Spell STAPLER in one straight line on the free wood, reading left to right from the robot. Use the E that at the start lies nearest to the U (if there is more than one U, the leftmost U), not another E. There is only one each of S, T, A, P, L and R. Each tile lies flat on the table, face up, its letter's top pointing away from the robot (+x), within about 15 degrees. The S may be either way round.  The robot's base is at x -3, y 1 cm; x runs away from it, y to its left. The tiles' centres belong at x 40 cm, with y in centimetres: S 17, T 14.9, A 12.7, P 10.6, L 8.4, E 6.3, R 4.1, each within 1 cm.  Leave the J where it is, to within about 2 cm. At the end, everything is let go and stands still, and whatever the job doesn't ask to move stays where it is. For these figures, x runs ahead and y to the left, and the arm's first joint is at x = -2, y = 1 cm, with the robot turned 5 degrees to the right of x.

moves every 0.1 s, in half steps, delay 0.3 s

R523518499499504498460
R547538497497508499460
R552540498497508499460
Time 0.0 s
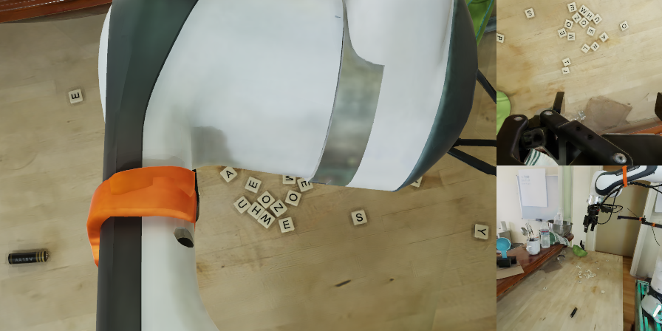C574 R510647310491599511401490504088e502566184

R567552499497510497460
R573558499498508494464
R577560498498508494473
R579566498499506496483
R581568497499506496493
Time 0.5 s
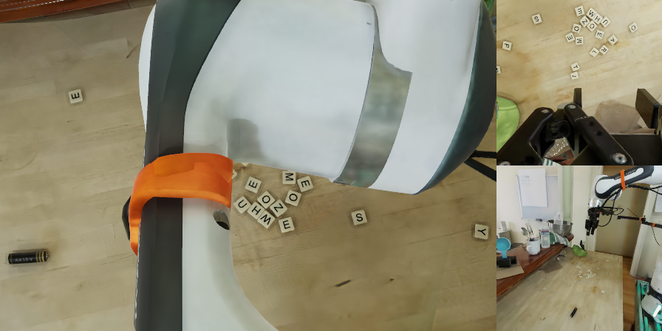C574 R518654309492599508401491510043e503566188

R579566498499506496500
R577568498498506494500
R577570498498506494500
R573570497498506494500
R573574497498506494500
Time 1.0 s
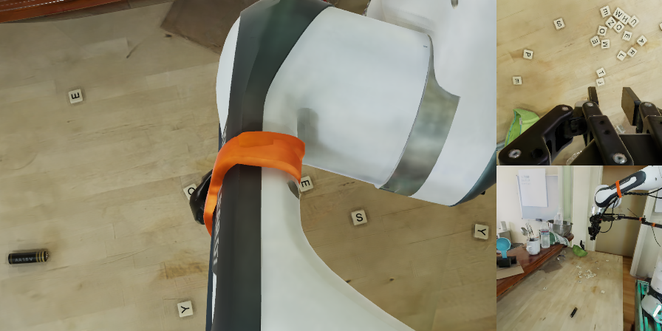C574 R530665309493600507402492516031e504566193

R572576496499506496500
R570574496499506496500
R568578497499506496500
R565580498499506496500
R558578498497506499500
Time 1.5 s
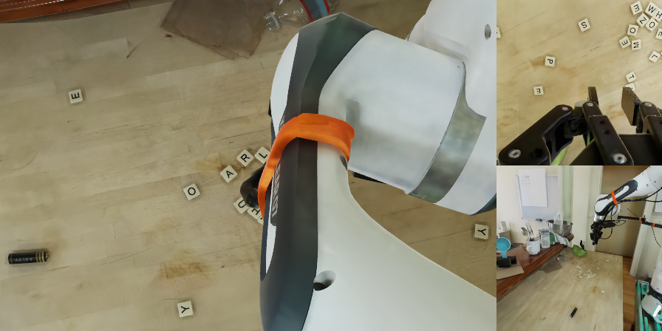C574 R542678308496600505403495522031e505567201

R552584500497506499500
R551586500497508499500
R547584504499508498500
R543588503500508500500
R539590504500508500500
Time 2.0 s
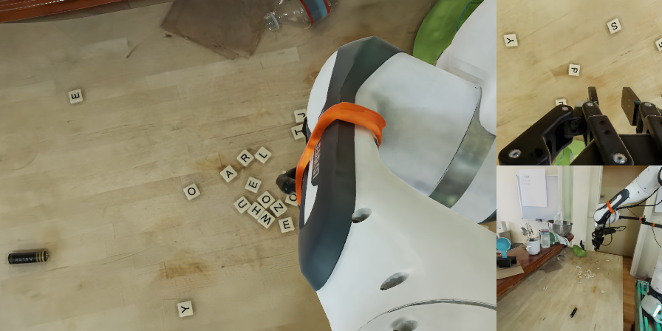C574 R552692307498600502404498527031e507569212

R535586503500506500500
R528564503
R523554505499504498500
R517542507499506498500
R516538510499506498500
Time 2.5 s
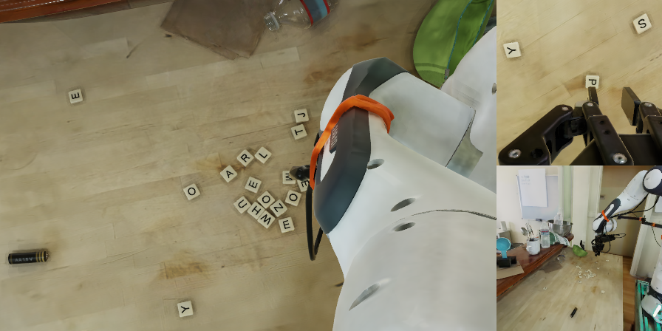C574 R557708306499600501406499533031e509572223

R514534510500506500500
R512524511500506500500
R509520510
R507518510
R506518511
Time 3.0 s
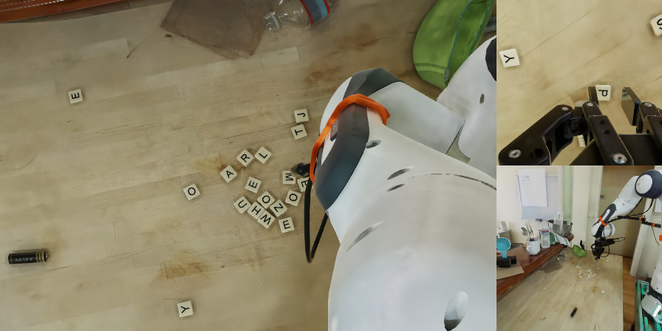C574 R559716306500600498406500535031e509575230

R506520511
R504518511
R503518510
R503512510
R505506509
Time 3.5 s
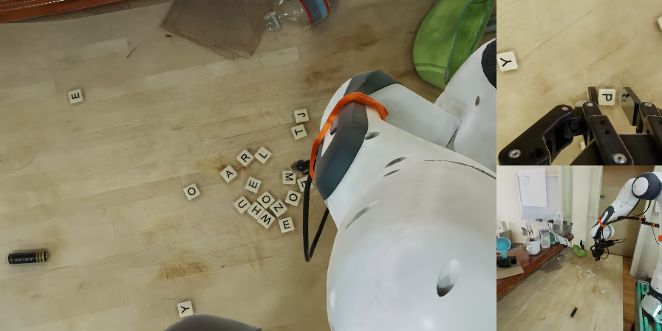C574 R559719306500600498407501536031e510577232

R505502509
R506500511
R505500509
R505500509
R504500507
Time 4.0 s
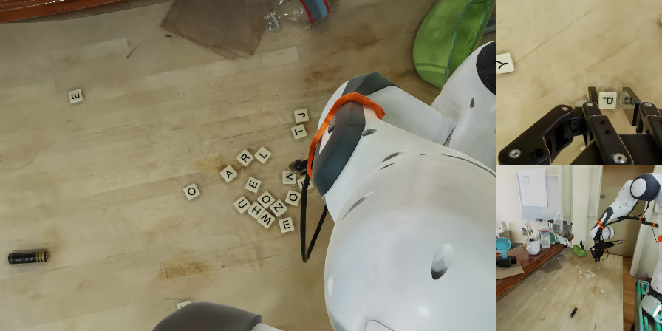C574 R559720306500600498407501536031e510578234

R504502505
hold
hold
hold
hold
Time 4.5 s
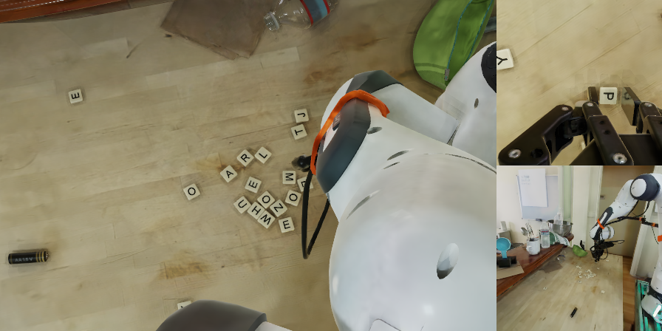C574 R560720307500600499407500537031e510578234

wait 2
R499504504
R499508509
R499508509
R498512507
R499514504500502500500
R501514502
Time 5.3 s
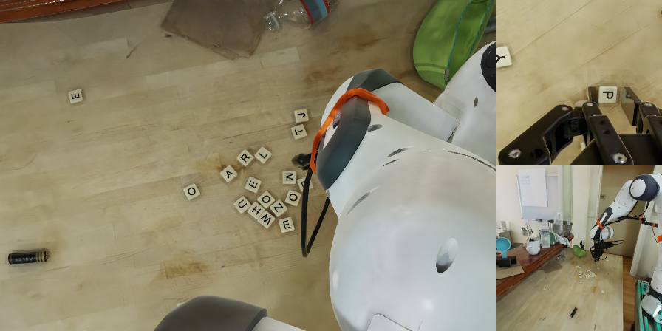C574 R559721308500600499407500536031e510578235

R503514501
R503512501
R503510501
R500508500
R500508500
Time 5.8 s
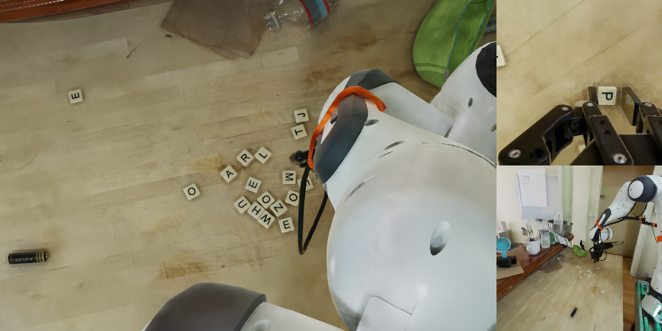C574 R559723308500600499407500537031e510579236

R500506500
R500506500
R500504500
R500506500
R500504500
R500506500
R500506500
R500504500
R500502500500500500469
R500498500500500500469
R499500498500500500471
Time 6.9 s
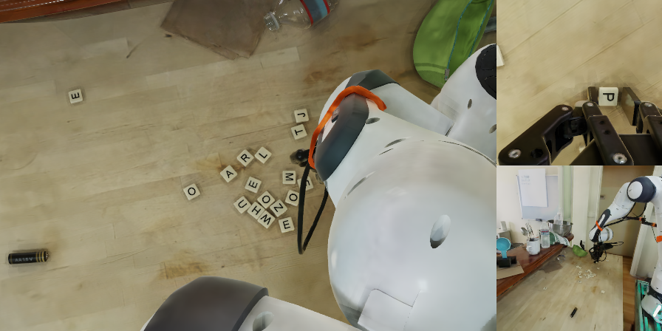C574 R559724308500600500407500537030e511580237

R497500497500500500481
R497500497500500500483
R497500497500500500483
R497500497500500500483
R497500497
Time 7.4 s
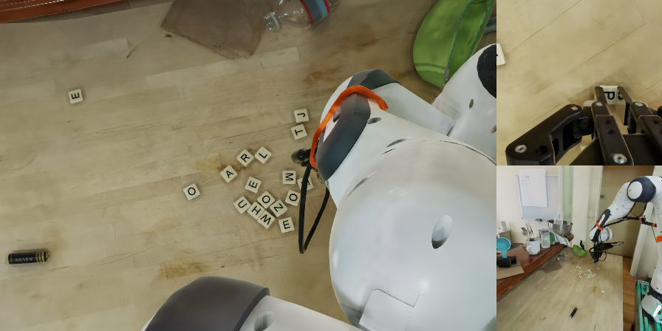C574 R560724309500600500407500537017e510579236

R497500497
R497500497
R497500497
R497484497
R497468497
R497444497500508500490
R497420497500516500490
R469414489498524501490
R441416479496528501490
R437434474496524501490
R420452467494524502490
R414466463494524500490
R407474461494524500490
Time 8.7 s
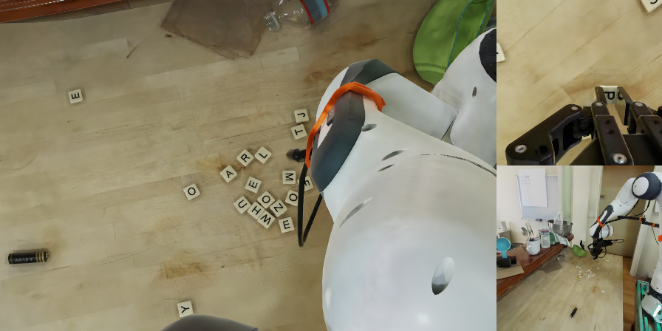C574 R554714311500600502412499547017e508576230

R401476461496524499490
R399478461496524501490
R402478464498524501490
R403478466499524498490
R404478470501524497490
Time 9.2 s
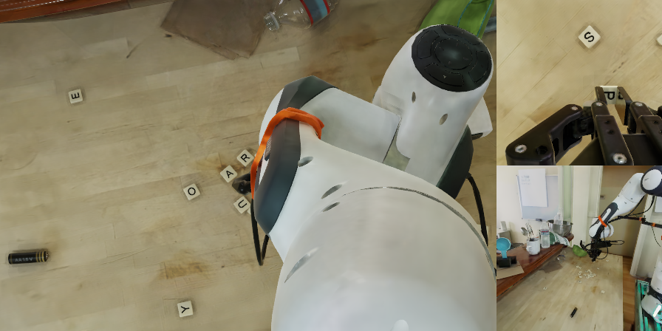C574 R539713307499600500417500556017e505572224

R404478470501524497490
R402480471501524497490
R405480472501526497490
R405480472501526497490
R405480474501526497490
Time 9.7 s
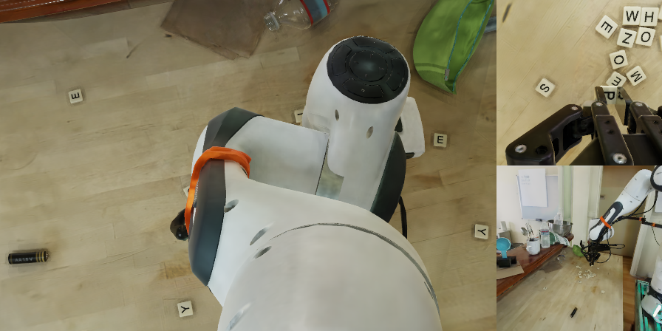C574 R518713303499600499426500567017e501570218

R407482473501524497490
R408482475501524497490
R410482475501524497490
R410482475501524497490
R410482475501524497490
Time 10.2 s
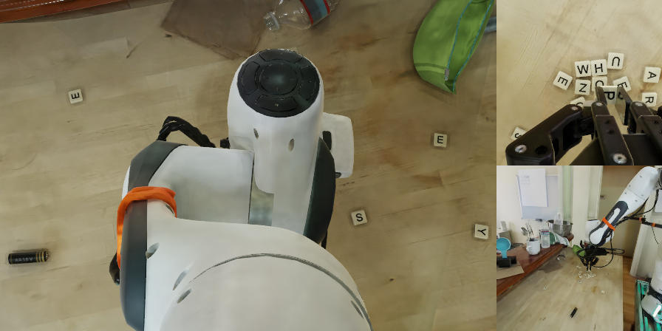C574 R501712300499600499434500575017e499568214

R410484475501524497490
R410484475501526497490
R410484476501526497490
R410484476501526497490
R408484477501526497490
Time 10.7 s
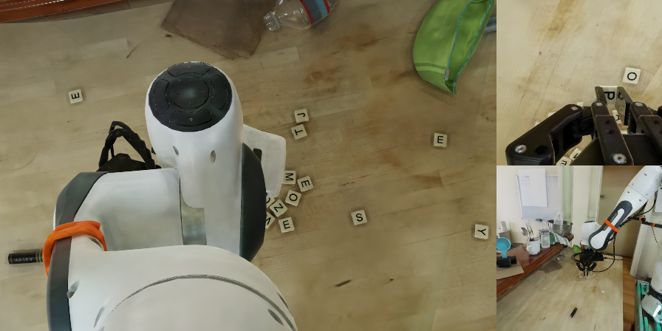C574 R483712297499600499443500582017e496568212

R409484479501526497490
R410490481501526497490
R410498483502526499490
R413502486502524499490
R439504492499520498490
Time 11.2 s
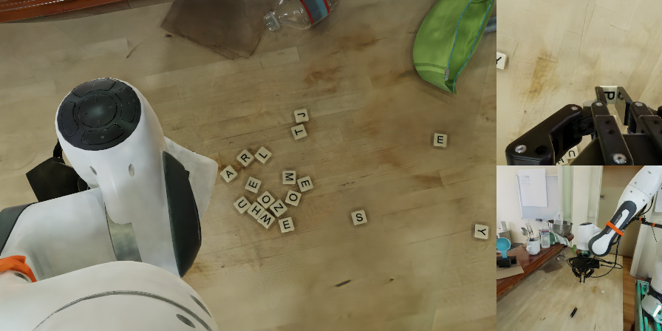C574 R465712293499600499454501589017e493568211

R455518498499522498490
R470528504499522498490
R477534505499522498490
R480530504499520498490
R485526507499520498490
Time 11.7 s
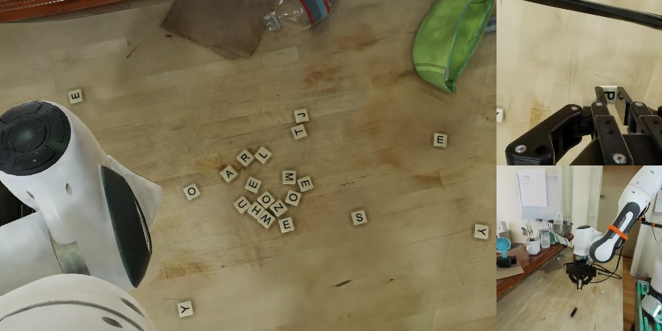C574 R454714290499600500463499593017e490569213

R490522507499520498490
R492518509499520498490
R494514508499520498490
R494514508499514498490
R496514508499510498490
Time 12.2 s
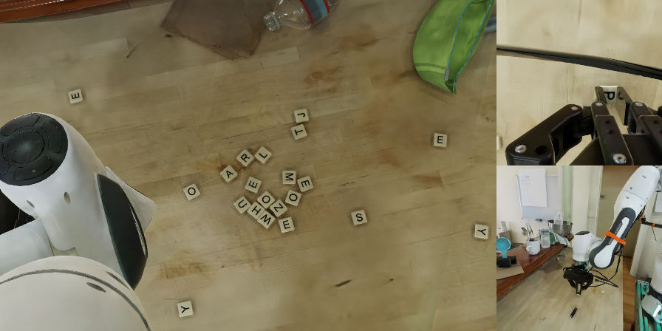C574 R452720290499600500472500596017e487570218

R496512508499508498490
R496510508499508498490
R496504508499508498490
R496500508501506497490
R496498508501506497490
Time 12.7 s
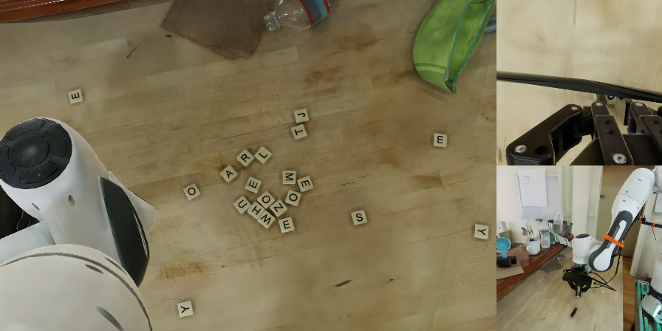C574 R452724290499600500475500597017e486571221

R497498505499506498490
R497498505499506496490
R497498505499506496490
R499498504
R501498504
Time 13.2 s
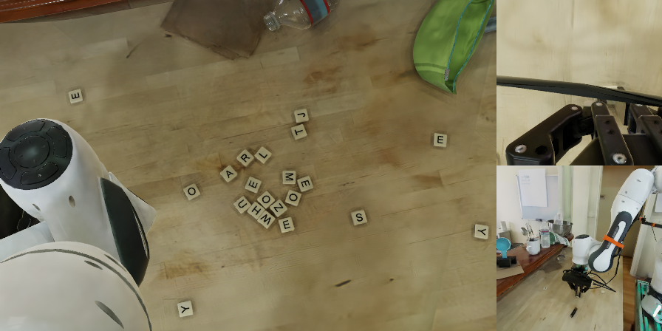C574 R451724290499600500477500597017e486572221

R505498503
R506498500
R506498498
R503498497
R501498497
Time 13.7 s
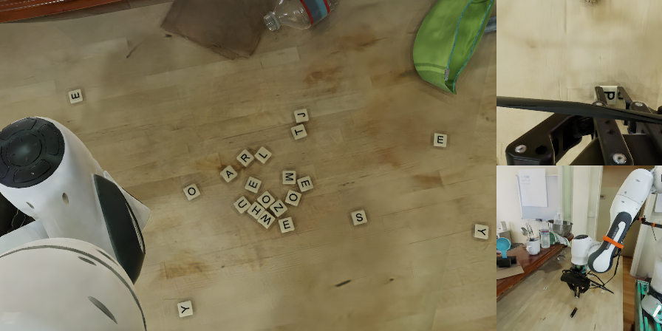C574 R451724291500600500479500598017e485572222

hold
hold
R499498498500500500523
R499498498500500500523
R499498498500500500523
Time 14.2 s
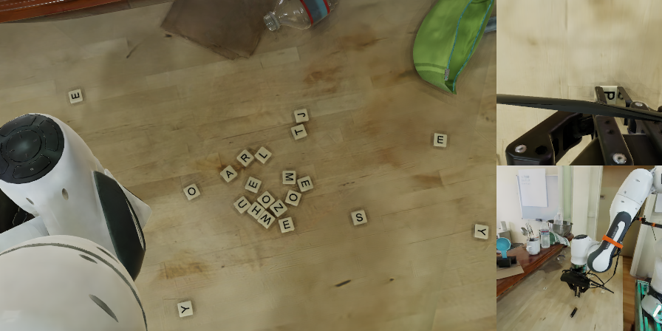C574 R451724291500600499479501598017e485572222

R500498500501500502515
R500498500501500502506
hold
hold
hold
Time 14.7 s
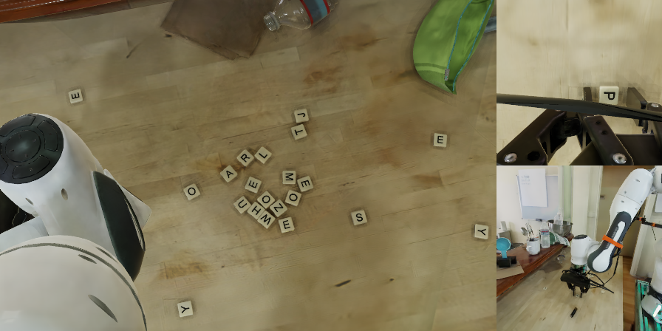C574 R451724291500600499478501598040e485572222

hold
hold
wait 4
R502482499
R502468499
R503446497500490500500
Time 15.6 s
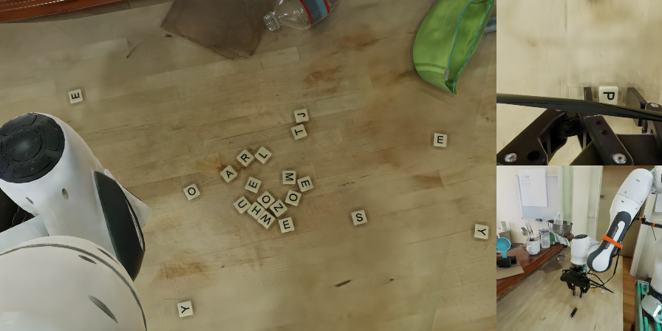C574 R451724291500600499479501598040e486572221

R504430492499482498500
R530430503499476498500
R553438514499474498500
R553460514497480499500
R569480520497482499489
